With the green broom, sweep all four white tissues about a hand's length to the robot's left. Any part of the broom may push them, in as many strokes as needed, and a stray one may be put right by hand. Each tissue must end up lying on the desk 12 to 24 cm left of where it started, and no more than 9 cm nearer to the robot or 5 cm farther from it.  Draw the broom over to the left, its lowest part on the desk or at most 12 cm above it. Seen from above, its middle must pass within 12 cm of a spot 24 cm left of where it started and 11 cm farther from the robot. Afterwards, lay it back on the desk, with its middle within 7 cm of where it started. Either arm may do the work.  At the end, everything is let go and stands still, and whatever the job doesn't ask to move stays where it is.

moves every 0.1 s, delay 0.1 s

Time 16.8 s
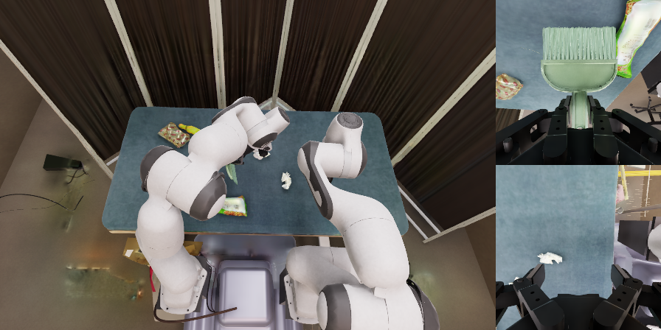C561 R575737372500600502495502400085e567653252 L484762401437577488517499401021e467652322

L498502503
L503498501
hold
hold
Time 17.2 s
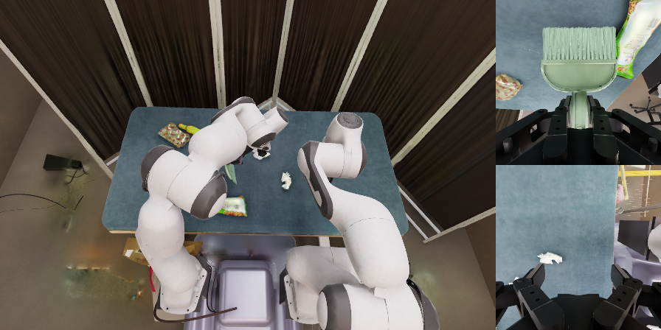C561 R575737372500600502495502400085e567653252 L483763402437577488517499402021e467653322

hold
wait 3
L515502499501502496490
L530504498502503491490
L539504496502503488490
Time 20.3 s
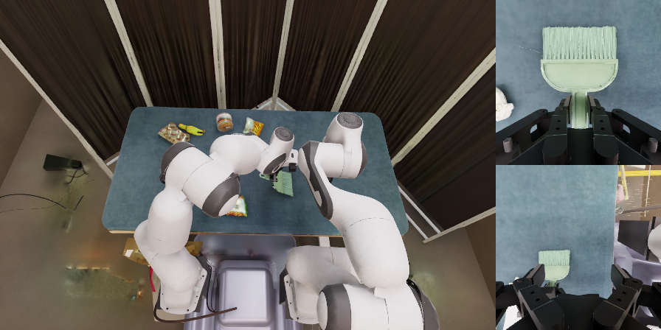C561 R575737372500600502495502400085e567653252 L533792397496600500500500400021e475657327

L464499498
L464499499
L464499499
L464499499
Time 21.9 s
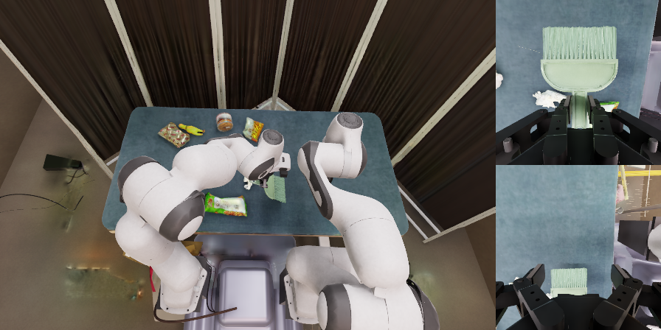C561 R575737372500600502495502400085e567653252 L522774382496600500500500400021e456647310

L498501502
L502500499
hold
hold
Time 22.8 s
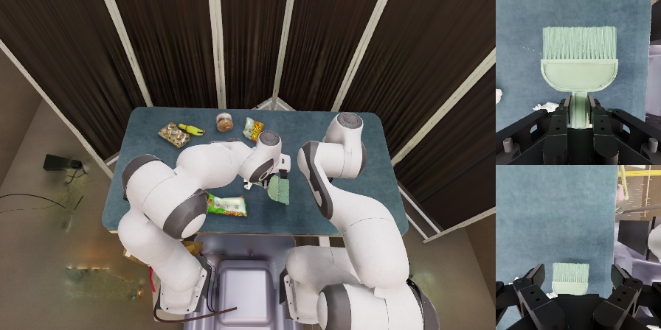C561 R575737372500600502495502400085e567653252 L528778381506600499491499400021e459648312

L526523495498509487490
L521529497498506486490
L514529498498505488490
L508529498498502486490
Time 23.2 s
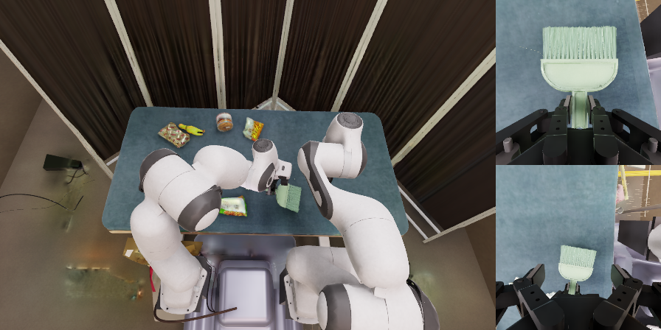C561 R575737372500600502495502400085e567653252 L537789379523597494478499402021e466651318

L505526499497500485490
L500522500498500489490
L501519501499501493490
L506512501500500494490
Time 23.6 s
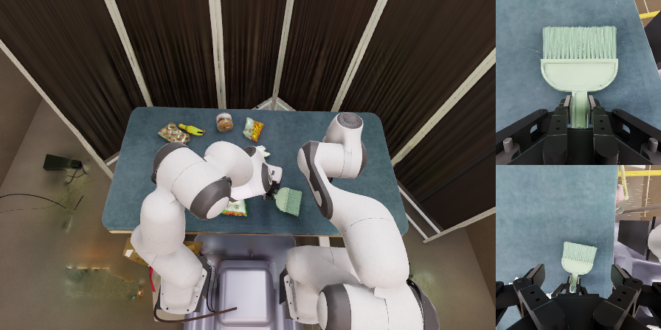C561 R575737372500600502495502400085e567653252 L538799379537592491477499403021e471655326

L502516499499500494490
L499516500499500495490
L503509502499500495490
L503507500499500496490
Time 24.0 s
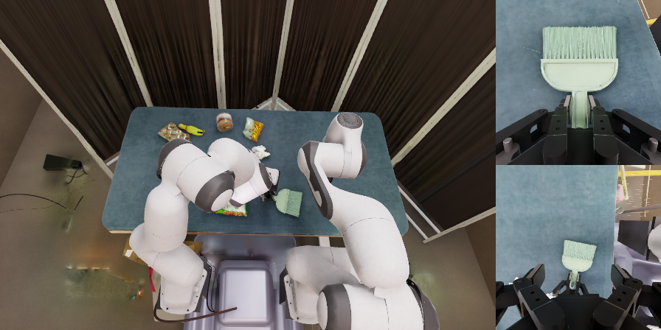C561 R575737372500600502495502400085e567653252 L538804379544589490477500403021e472658331

L502508499
L502508500500500497490
L502507500500500497490
L502507501500500497490
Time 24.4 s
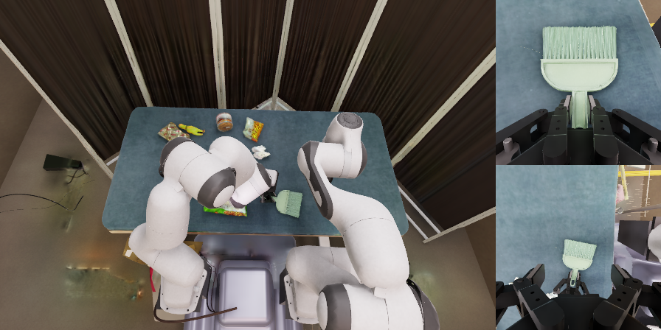C561 R575737372500600502495502400085e567653252 L538807378547588489477500403021e473660333

L502504500
L503500500
L502500500
hold
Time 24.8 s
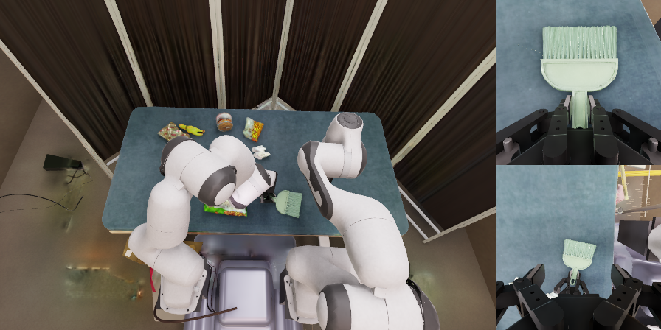C561 R575737372500600502495502400085e567653252 L538808379548587489477500403021e473661335

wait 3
L501500500500500500514
L501500500500500500513
L500500500500500500513
L500500500500500500506
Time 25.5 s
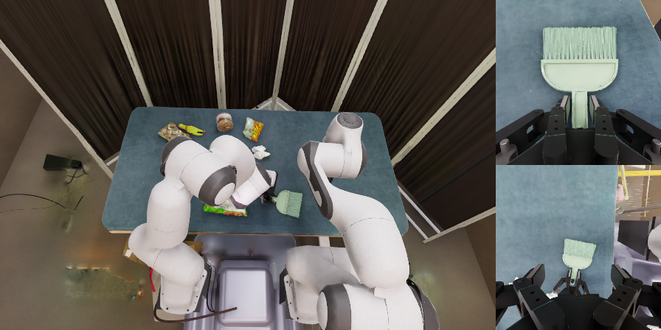C561 R575737372500600502495502400085e567653252 L538808379548587489477500403031e473661335

hold
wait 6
L500480500
L499460500
L496446499500500504526
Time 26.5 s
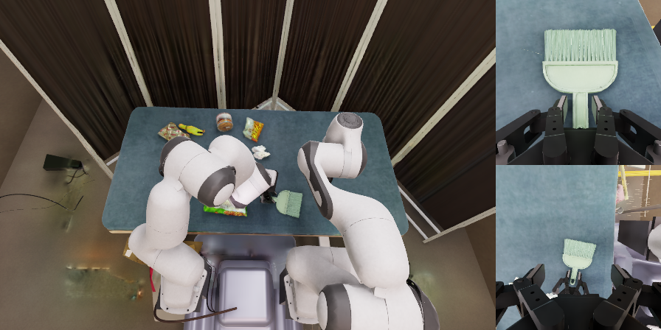C561 R575737372500600502495502400085e567653252 L539804379549587489477501403034e472659332

L493450498501500508526
L491455499502500513523
L491452501502500516514
L487450501502500517505
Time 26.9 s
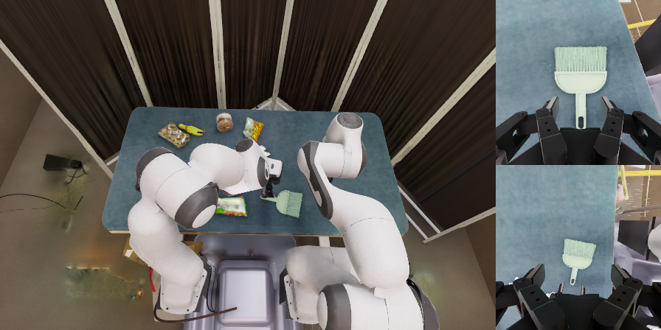C561 R575737372500600502495502400085e567653252 L537783379538592492477501403058e462650316

L487451502503499517500
L489452502503499517500
L489452502503500517500
L494470502501500510500
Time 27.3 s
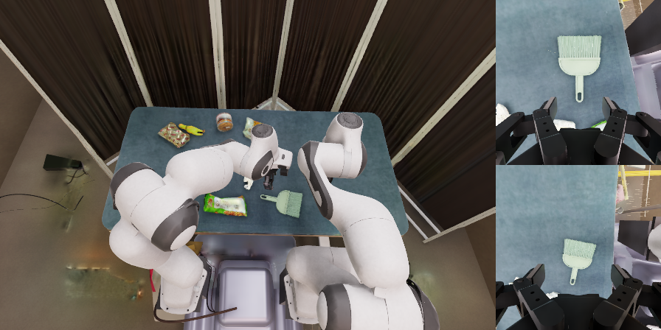C561 R575737372500600502495502400085e567653252 L533763380516599496477500403060e454646304

L497491501500499503500
L499507500
L500504501
L500498501
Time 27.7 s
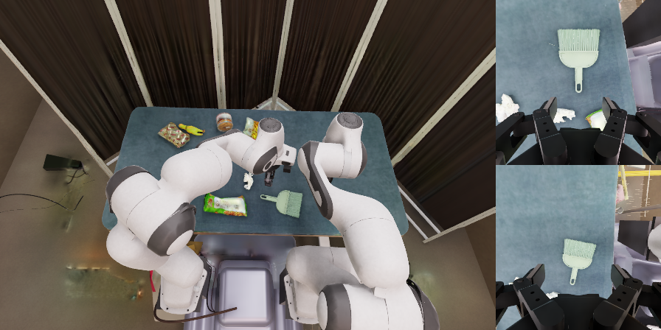C561 R575737372500600502495502400085e567653252 L531759380510599497477499403060e452645302

hold
hold
hold
hold
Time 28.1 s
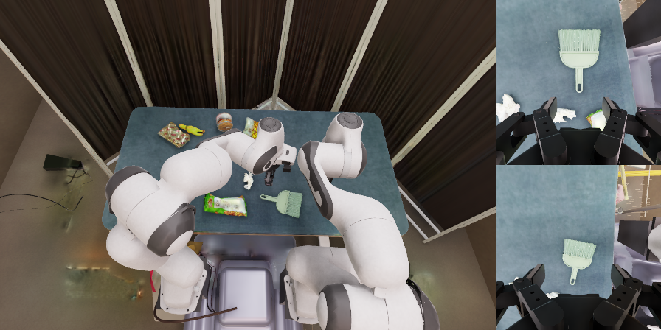C561 R575737372500600502495502400085e567653252 L531758380510599497477499403060e452645302

hold
hold
hold
hold
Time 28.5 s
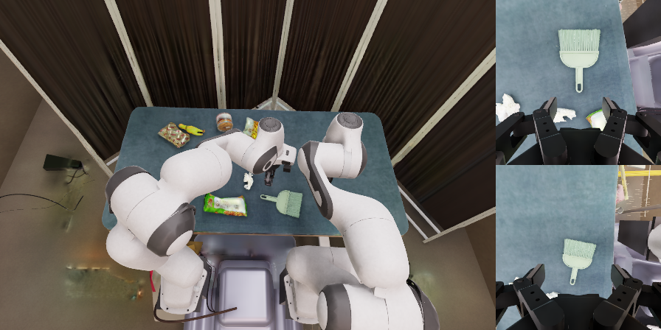C561 R575737372500600502495502400085e567653252 L531758380510599497477499403060e452645302

hold
hold
hold
hold
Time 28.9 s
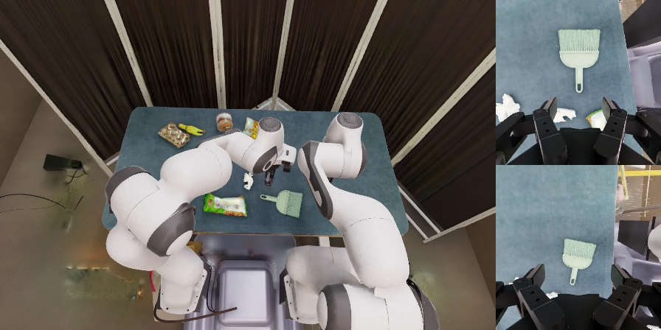C561 R575737372500600502495502400085e567653252 L531758380510599497477499403060e452645302

hold
hold
hold
hold
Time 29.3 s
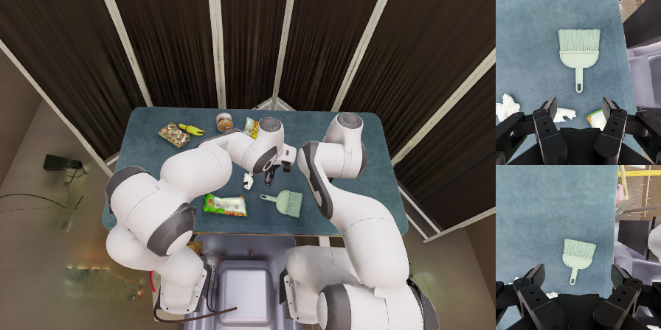C561 R575737372500600502495502400085e567653252 L531758380510599497477499403060e452645302

done
